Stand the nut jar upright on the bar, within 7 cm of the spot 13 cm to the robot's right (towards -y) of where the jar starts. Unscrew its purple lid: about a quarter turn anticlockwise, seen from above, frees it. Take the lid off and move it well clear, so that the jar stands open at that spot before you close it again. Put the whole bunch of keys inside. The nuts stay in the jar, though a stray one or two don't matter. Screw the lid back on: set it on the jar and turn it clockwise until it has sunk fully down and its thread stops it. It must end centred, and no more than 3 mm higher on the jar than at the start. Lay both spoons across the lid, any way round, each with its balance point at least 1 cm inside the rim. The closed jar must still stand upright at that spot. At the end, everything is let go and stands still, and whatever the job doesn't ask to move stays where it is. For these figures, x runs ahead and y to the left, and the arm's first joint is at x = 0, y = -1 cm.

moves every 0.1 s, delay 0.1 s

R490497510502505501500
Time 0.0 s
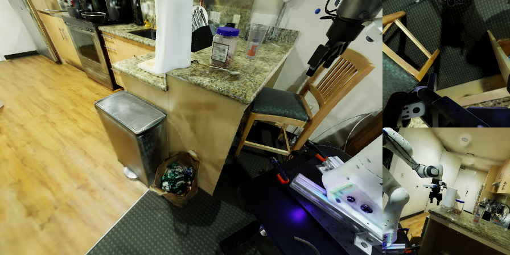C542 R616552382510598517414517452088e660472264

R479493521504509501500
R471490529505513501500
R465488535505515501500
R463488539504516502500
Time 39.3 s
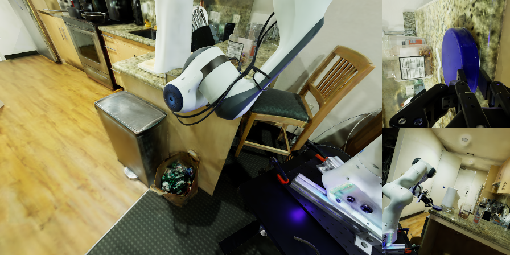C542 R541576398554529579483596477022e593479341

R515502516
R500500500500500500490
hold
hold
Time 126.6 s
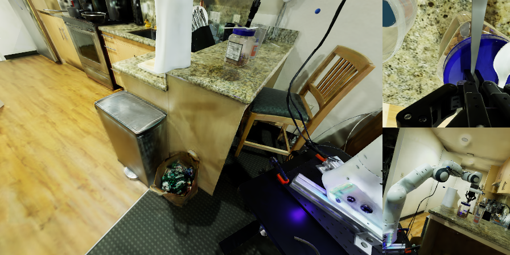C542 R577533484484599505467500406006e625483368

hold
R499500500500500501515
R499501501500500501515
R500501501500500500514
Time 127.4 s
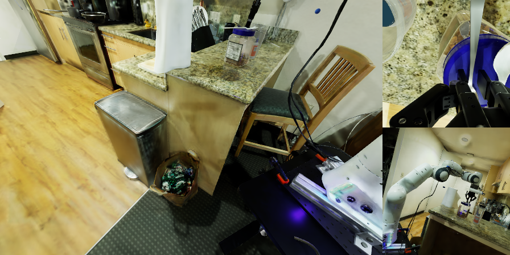C542 R576533484483598505467499406021e626483368

R500482500
R498473495
R497466488
R495467481
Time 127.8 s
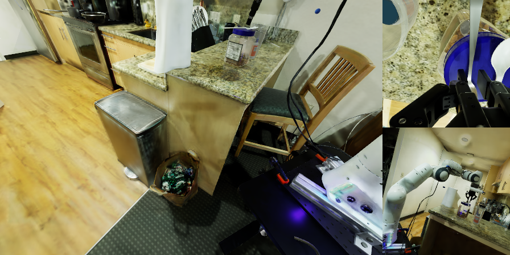C542 R577528483483598506467500405021e626482367

R493469476
R493477477
R494484479
R496491483498502499500
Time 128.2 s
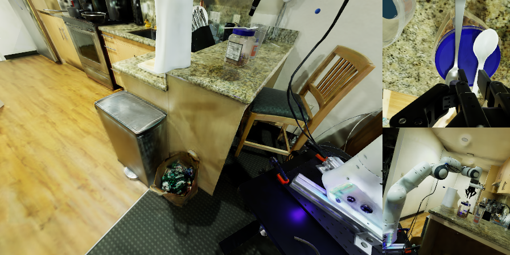C542 R575520479482598507469501405021e626479365

R497496486498502499500
R497499489497502499500
R497500492498502499500
R497501493498502499500
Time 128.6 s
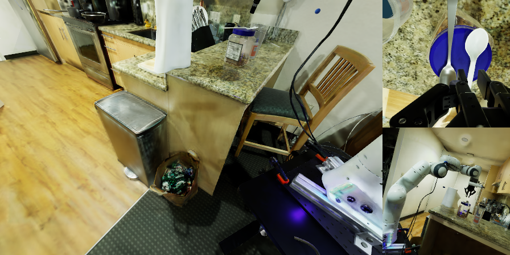C542 R575518477483598507469501405021e626477362

R497501494498502499500
R497500494498503499500
R497500495
R498499496
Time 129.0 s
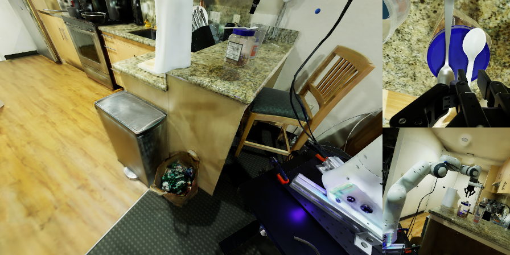C542 R574519476483598506468500405021e626477362

R500499499
hold
R502500502
R502500502
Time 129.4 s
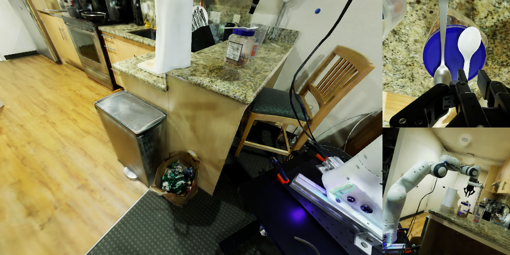C542 R574518475483598505467499406021e625477362

R502500502
R502500502
R501500502
hold
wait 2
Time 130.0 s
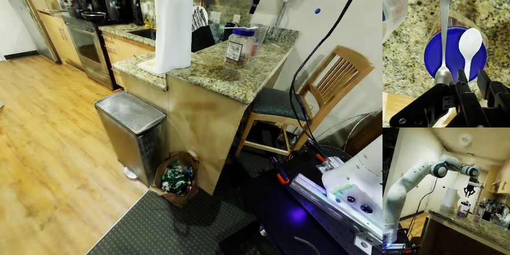C542 R574518475484599505467500406021e625477362

hold
hold
hold
hold
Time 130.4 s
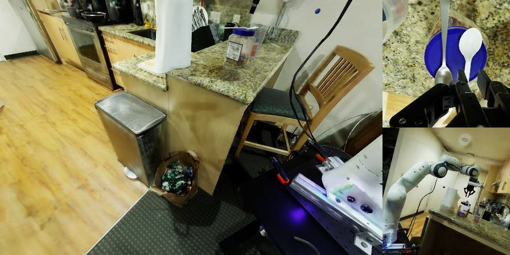C542 R574518475484599506467500406021e625477362

hold
hold
hold
hold
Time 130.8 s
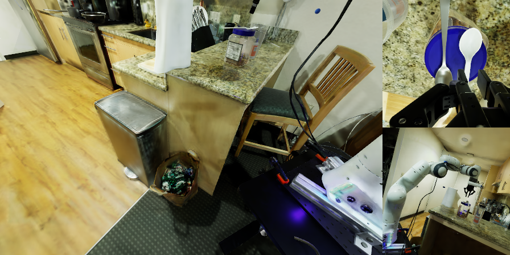C542 R574518475484599506467500406021e625477362

hold
hold
hold
hold
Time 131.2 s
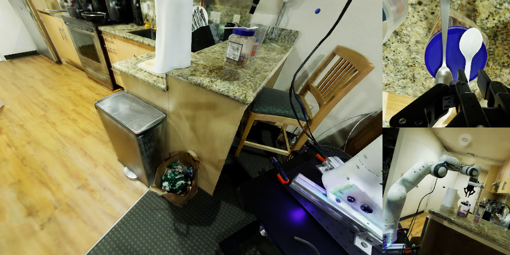C542 R574518475484599505467500406021e625477362

done
